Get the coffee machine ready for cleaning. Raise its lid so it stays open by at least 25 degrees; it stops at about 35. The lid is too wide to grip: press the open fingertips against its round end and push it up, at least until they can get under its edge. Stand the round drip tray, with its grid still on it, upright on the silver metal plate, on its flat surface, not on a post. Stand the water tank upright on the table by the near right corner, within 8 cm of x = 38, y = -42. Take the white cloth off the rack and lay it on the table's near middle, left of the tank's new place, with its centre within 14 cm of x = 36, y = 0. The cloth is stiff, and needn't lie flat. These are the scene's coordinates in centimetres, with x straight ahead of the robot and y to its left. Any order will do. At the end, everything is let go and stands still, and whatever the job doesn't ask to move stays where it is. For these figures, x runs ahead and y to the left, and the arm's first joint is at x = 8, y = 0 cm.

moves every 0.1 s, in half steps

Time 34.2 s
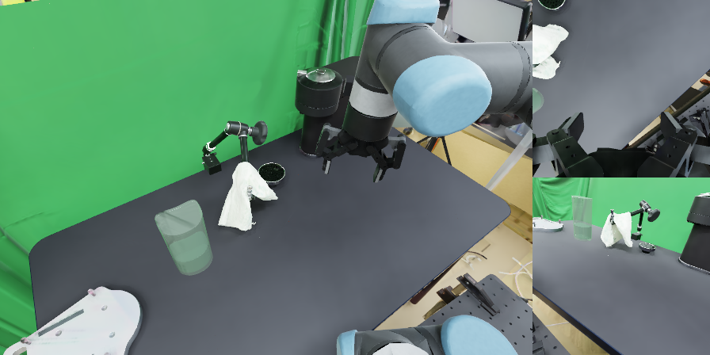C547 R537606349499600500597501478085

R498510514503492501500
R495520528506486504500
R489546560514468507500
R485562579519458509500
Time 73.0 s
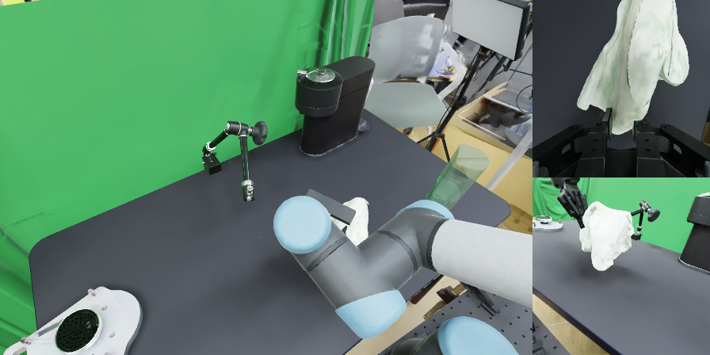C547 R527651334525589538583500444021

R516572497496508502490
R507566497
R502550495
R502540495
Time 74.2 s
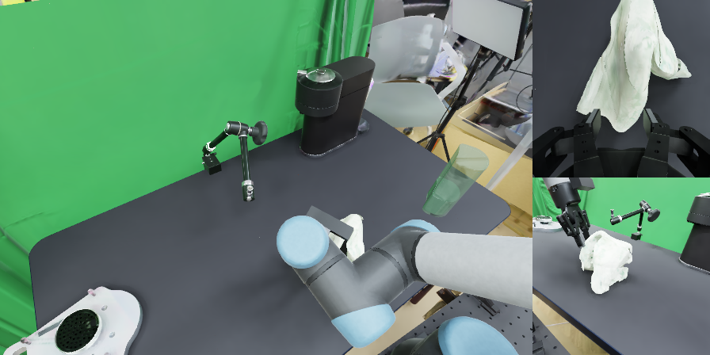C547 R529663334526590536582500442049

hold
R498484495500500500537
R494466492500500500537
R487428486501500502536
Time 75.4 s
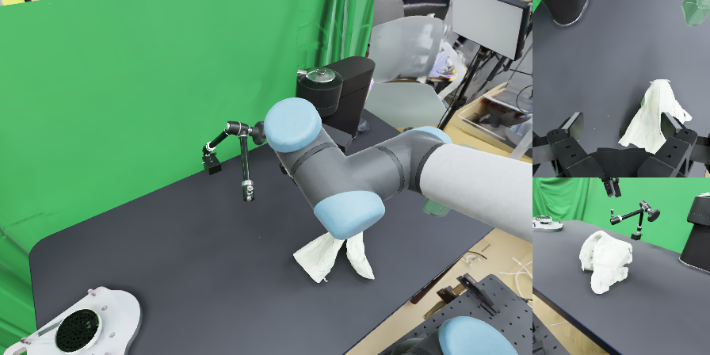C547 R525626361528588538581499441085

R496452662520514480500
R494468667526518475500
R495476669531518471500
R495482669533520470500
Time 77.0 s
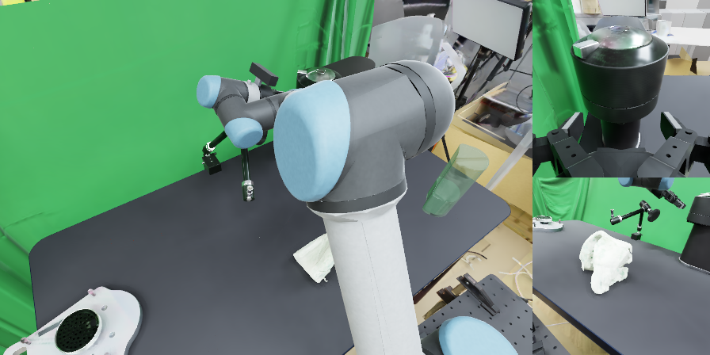C547 R517626445575543551556500417085

hold
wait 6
R513500510
R528500518500498500500
R538502527500496500500
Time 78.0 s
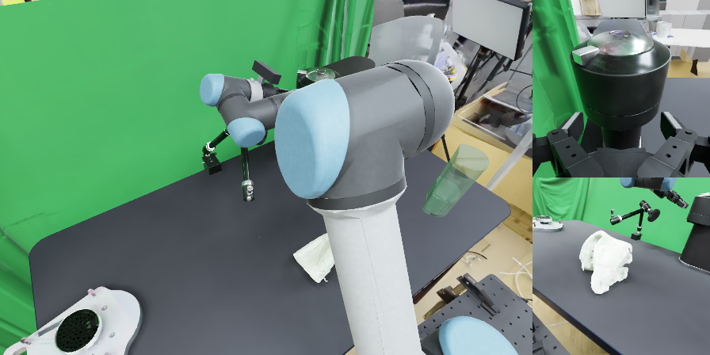C547 R520626447575542552557500418085

R541504528
R532504523
R527502516
R516486511
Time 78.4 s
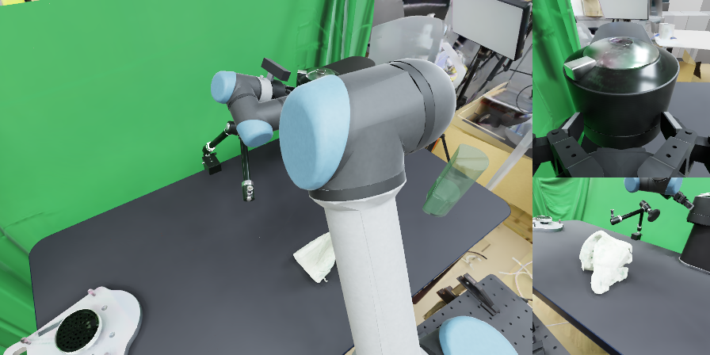C547 R525626451574542552558500418085

R512472508
R510460507
R511454506
R514450507
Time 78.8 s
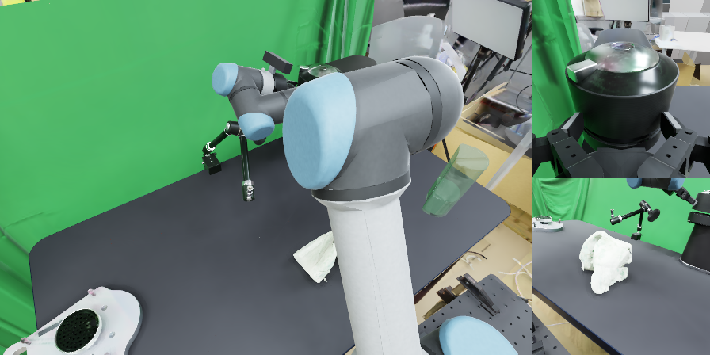C547 R526621452574542552558499419085

R515448509
R515446509
R515446509
R501468497
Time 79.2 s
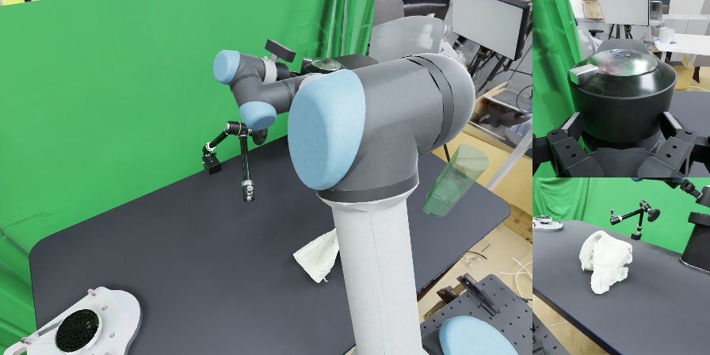C547 R528614453574542552558499419085

R487494486
R484530483
R488554488
R493560494
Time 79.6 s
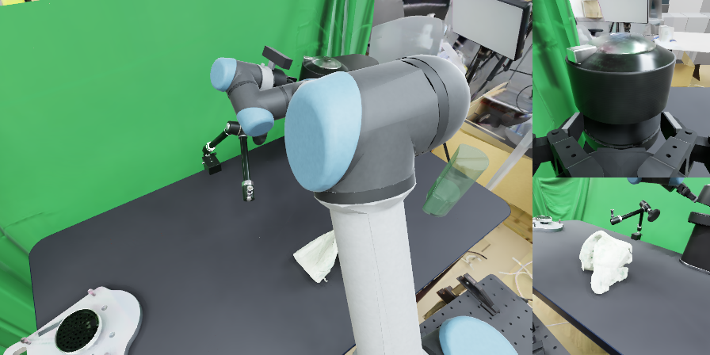C547 R526618451574542552558500418085

R493554494
R496530495
R498514496
hold
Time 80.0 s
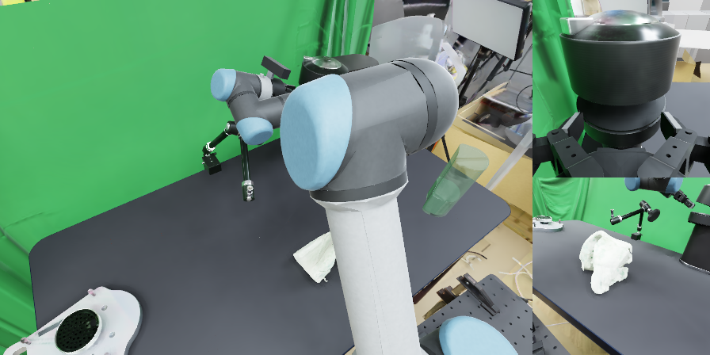C547 R525625451574542552558500418085

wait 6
R510502507
R520502515
R527492521
R527480521
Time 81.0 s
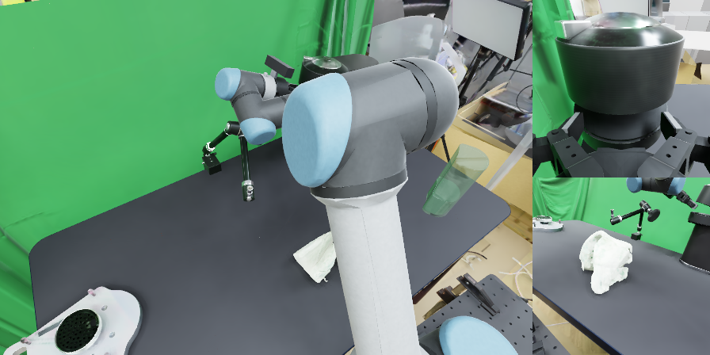C547 R528624452574542552558500418085

R523452518
R521430517
R521412517
R524410520
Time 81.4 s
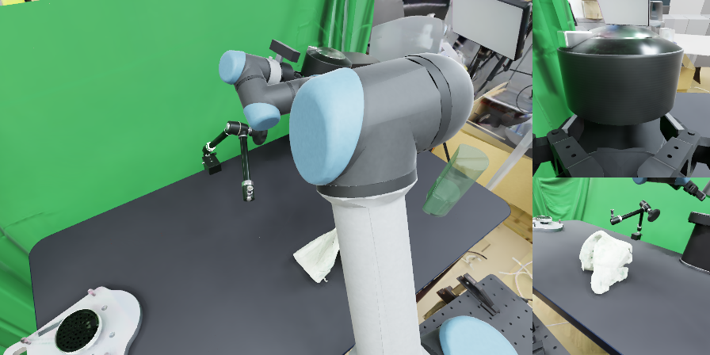C547 R531614455574542552558499419085

R529412520
R531416521
R531428519
R528438518
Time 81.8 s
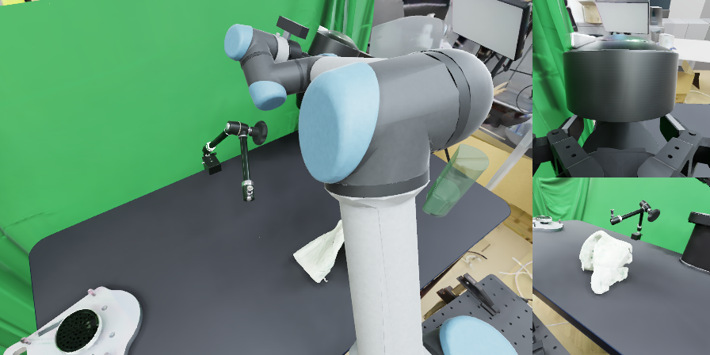C547 R535602458574542552558499419085

R518462512
R512478508
R506490504
R506490504
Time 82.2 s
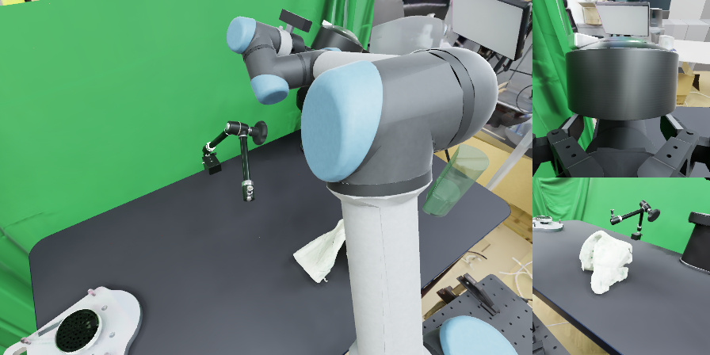C547 R537599459574542552558499419085

R505490502
R505490502
R505490502
R505492502
R505494502
R503494501
R503494501
R490496491
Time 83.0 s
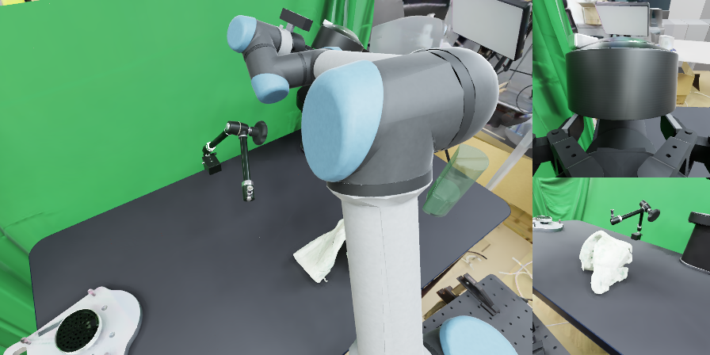C547 R537598460574542552558499418085

R477498482
R451502458
R434506442
R431504419
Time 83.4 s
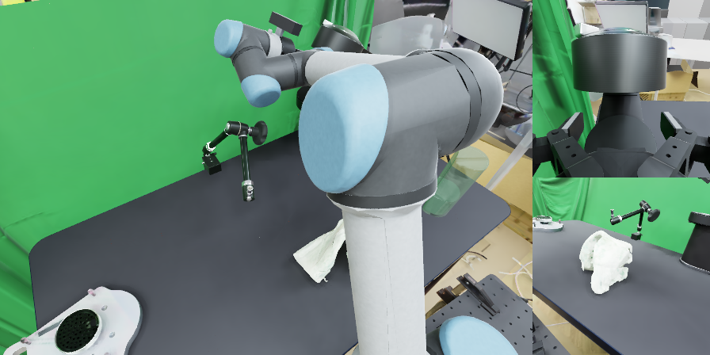C547 R529599452574542552558500418085

R437502408
R458500420
R469500440
R485498472
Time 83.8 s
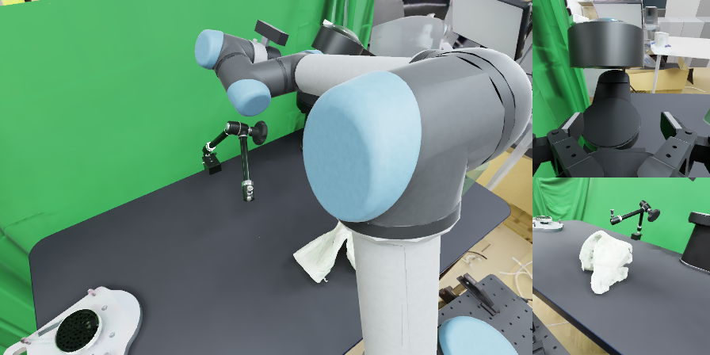C547 R522599441574542552558500418085

R492500486
hold
hold
hold
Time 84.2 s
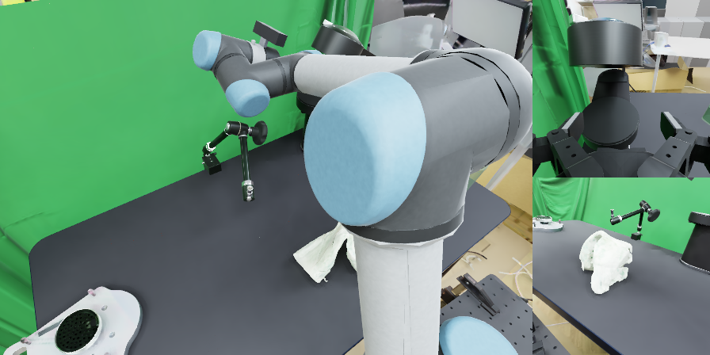C547 R521599439574542552558500418085

hold
hold
hold
hold
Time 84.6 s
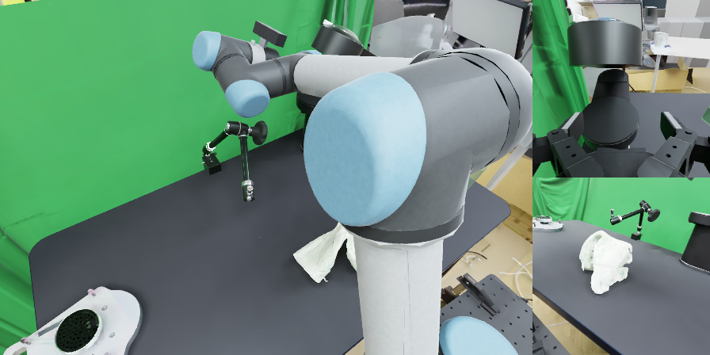C547 R521599439574542552558500418085

hold
hold
hold
hold
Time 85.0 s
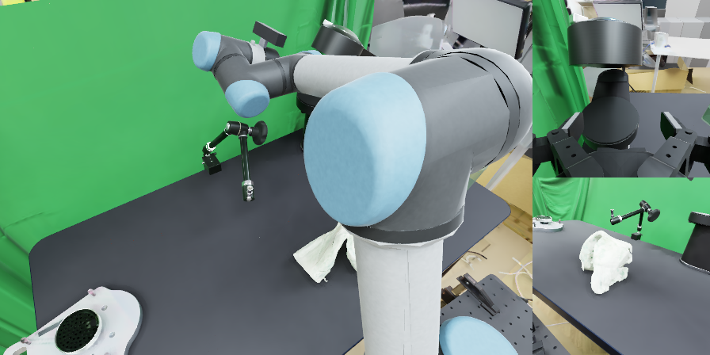C547 R521599439574542552558500418085

done
